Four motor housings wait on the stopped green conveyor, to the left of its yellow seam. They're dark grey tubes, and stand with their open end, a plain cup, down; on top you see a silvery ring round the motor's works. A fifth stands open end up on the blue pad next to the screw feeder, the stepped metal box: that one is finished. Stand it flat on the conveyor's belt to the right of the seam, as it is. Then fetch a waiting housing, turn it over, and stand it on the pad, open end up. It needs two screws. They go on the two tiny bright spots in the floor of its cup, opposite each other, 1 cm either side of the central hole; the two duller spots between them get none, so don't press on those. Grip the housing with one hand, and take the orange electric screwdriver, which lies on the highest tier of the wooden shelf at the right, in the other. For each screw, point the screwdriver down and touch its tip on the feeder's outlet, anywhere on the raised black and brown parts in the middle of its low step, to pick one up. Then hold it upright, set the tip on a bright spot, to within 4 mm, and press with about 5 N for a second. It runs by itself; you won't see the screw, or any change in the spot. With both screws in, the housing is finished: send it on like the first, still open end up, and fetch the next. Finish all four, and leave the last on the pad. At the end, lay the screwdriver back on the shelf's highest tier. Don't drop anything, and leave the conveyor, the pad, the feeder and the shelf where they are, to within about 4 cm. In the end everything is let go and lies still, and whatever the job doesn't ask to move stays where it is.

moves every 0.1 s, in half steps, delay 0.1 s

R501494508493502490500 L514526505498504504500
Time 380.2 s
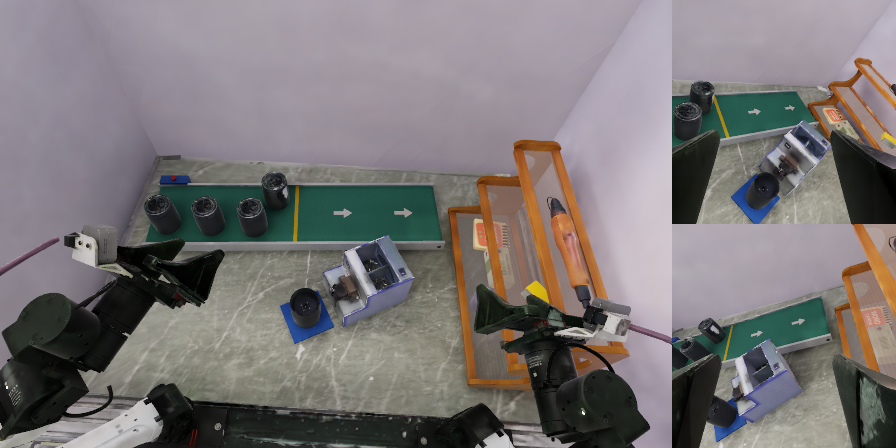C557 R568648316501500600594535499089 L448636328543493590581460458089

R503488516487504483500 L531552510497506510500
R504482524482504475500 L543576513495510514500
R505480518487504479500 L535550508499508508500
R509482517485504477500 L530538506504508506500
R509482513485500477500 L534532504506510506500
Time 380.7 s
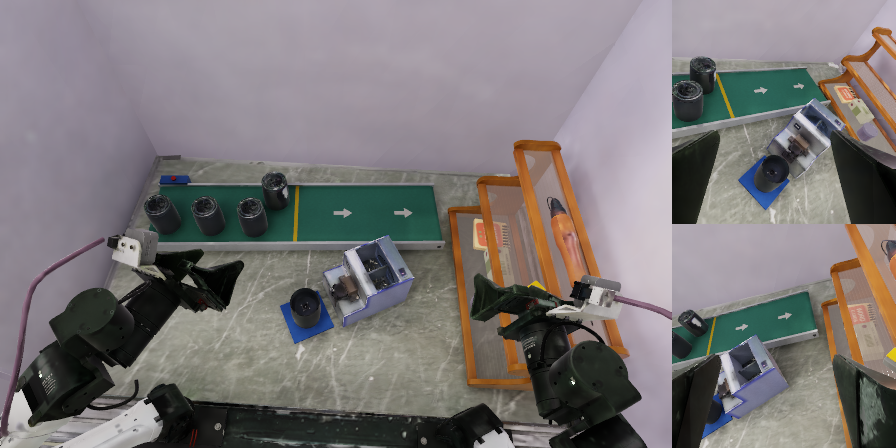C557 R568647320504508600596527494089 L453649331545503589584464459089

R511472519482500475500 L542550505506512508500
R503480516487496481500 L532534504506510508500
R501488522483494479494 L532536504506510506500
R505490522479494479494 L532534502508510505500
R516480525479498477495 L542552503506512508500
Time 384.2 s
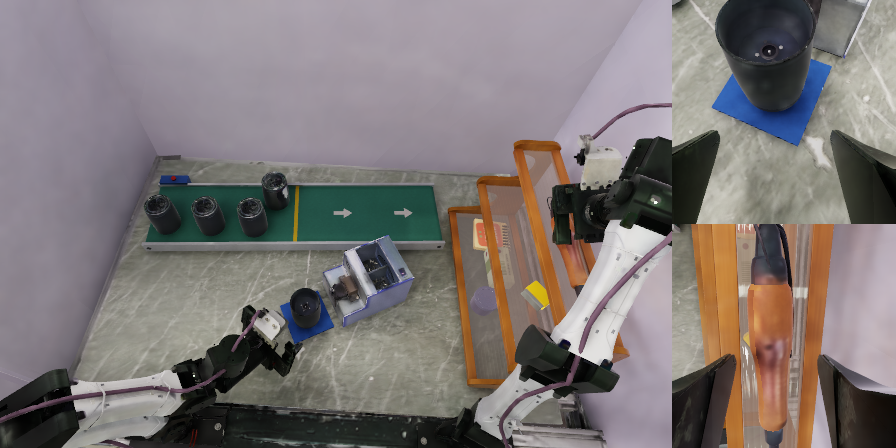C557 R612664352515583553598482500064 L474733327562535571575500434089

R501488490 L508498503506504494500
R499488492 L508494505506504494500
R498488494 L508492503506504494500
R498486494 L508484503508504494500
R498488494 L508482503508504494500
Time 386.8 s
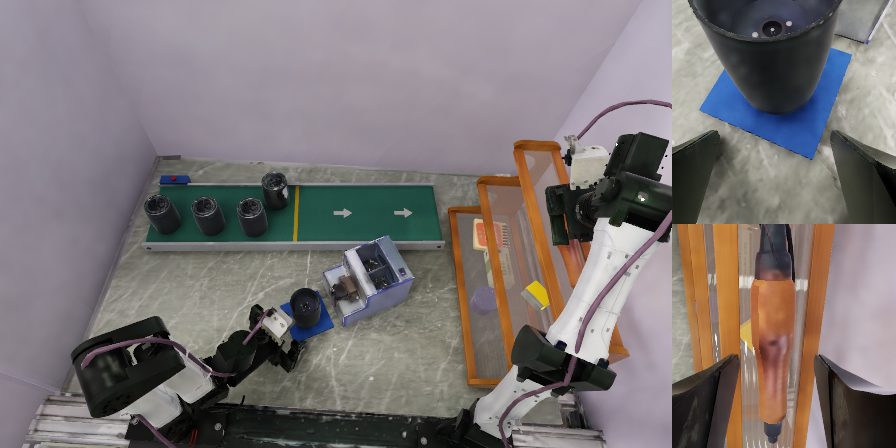C557 R611664352523585548596473502058 L477743333562533571574502433089

R511532509481510489500 L555440553526500472500
R508532503484510495500 L549438549522500475500
R506528500488508497500 L543448541519500479500
R502530502488506501500 L530464530513500485500
R500530504488506501500 L519476519507500492500
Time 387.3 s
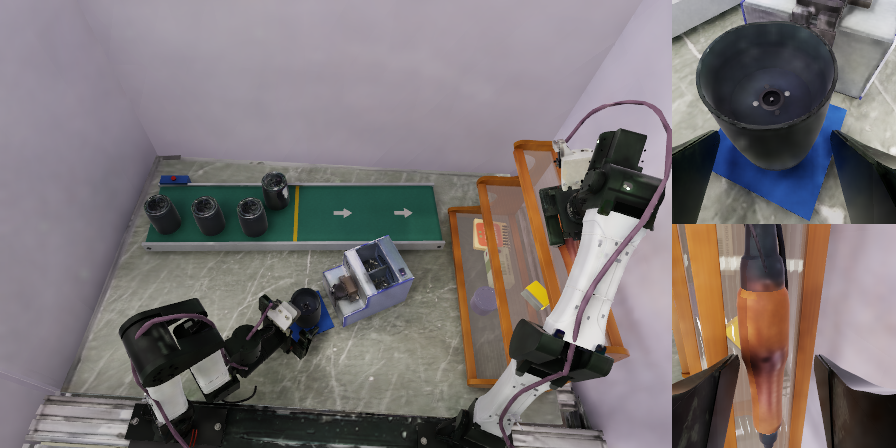C557 R613668353530587539594467502058 L483738339565520573575500433089

R500518506494504500500 L517476515507500492500
R500522506492506501494 L517474515507500492500
R501526508488506501494 L517474515507500492500
R503528508488506499492 L515474515507500492500
R505530508488506499500 L513478513508500494500
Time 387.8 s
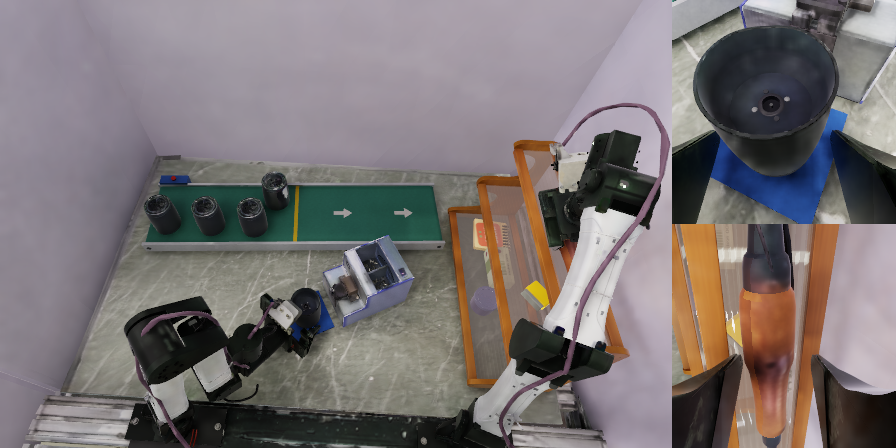C557 R613671352529589536595468501053 L484738340565518573575500433089

R502520504492504499500 L506484508504500496500
R500512504494504498500 L504490504
R500510504 L502492502
R500510504 L502494502
R500510504496502498471 L500494500502500498466
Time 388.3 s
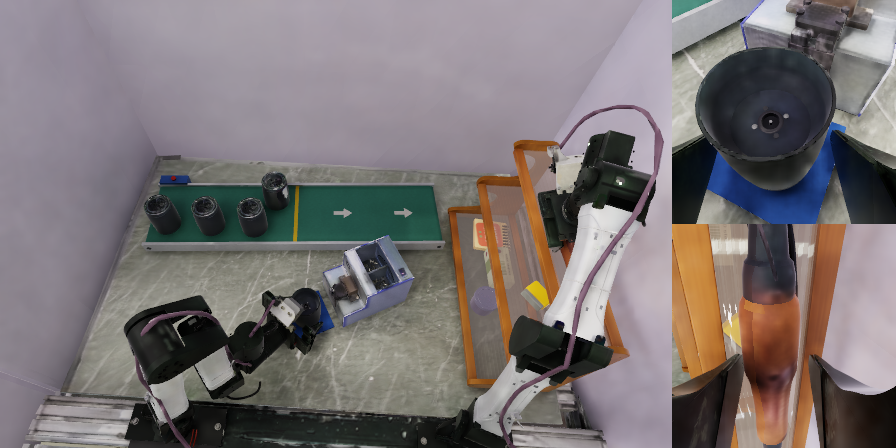C557 R614673352530590533595468501049 L485736341566516574575500433089

R500510504496502498471 L500494500502500498466
R502510506496502498478 L500494500502500498475
R502508504496502498482 L502496500502500498487
R502510504498502500482 L500496500502500498487
R502508504498502500482 L500496500502500498487
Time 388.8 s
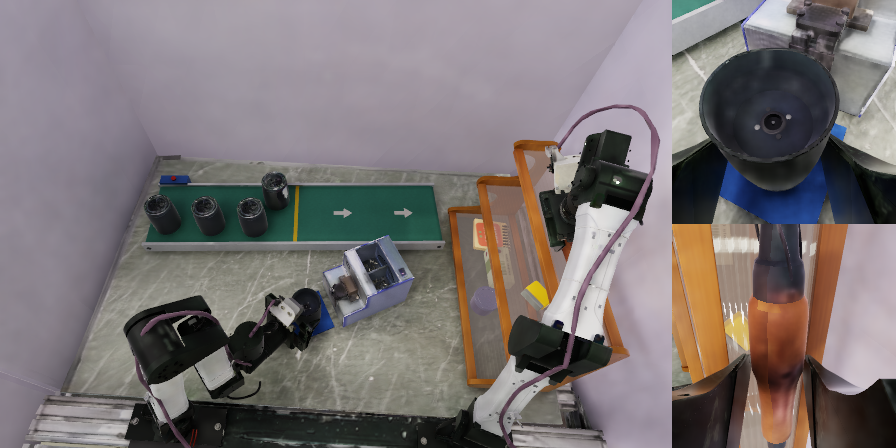C557 R613673352531590532594467501039 L485736341566516574575500433069

R502508504 L500494500
R502508504 L500494500
R502508504 L500494500
R502508504 L502494500
R502508504 L500494500
R502508504 L500494500
R502508504 L500494500
R502508504 L500494500
R502508504 L500494500
R502508504 L500494502
R502508504 L500494500
R502508504 L500494500
R502508504 L500494500
R498498504500500498490 L500464504
R494490504502498494490 L500436506
R494478504501498484490 L497414518500502500490
R496468504503498478490 L492430525493504508490
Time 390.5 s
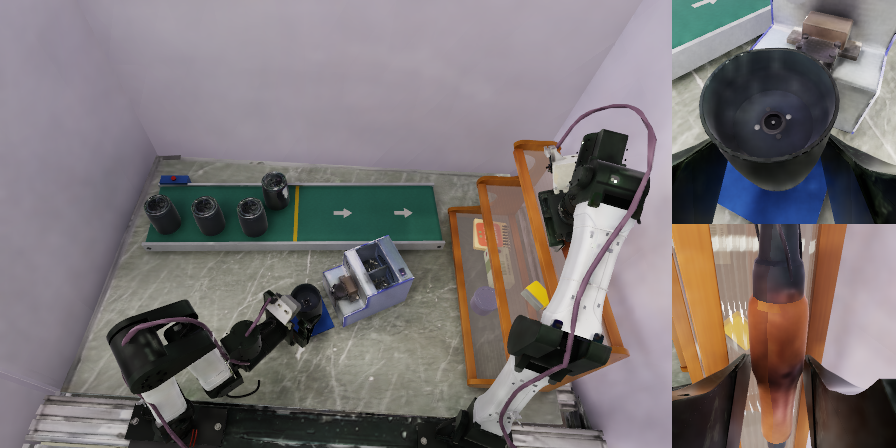C557 R613673353533589531594465501039 L486726342567506574575499433069

R498458504502498472490 L490478531482506525490
R498434504508498461490 L491514553472512536490
R502410504513498451490 L492528571468518538490
R502412500517498459490 L491540583468520534490
R509416491520500469490 L495546576470522530490
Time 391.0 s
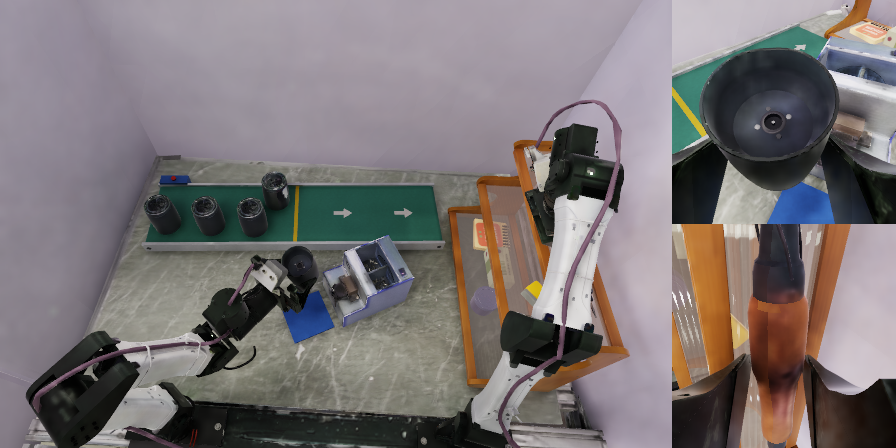C557 R612672355545585526587452507039 L483704356566497575575500434069

R517426485521504477490 L502560566470526526490
R517430483521504481490 L508570564469526524490
R515432485521502483490 L510560565471524518490
R513436485521502485490 L511550571475522516490
R511440485519502487490 L519546571477522514490
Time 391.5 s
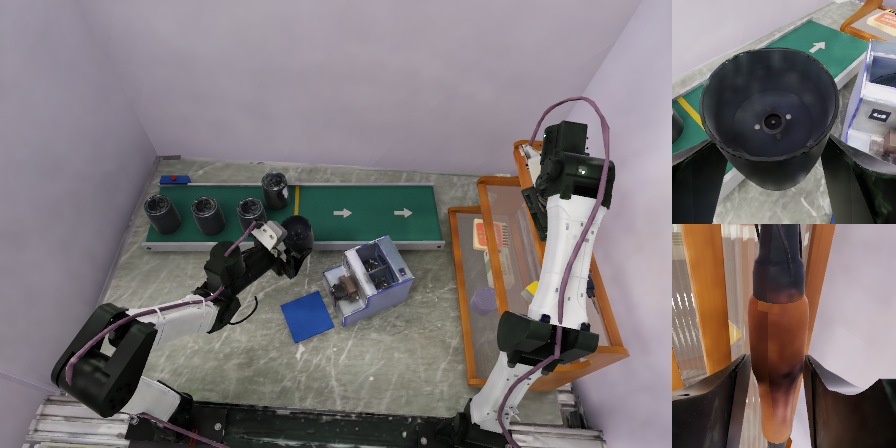C557 R612670355550582526584446507039 L481705372571504571571503429069

R507448486515500489490 L529544572477520512490
R503460486512498493490 L535546570475520512490
R499478490506498496490 L544548565475518512490
R498496498 L550548563473518512490
R498510506 L554548561473516512490
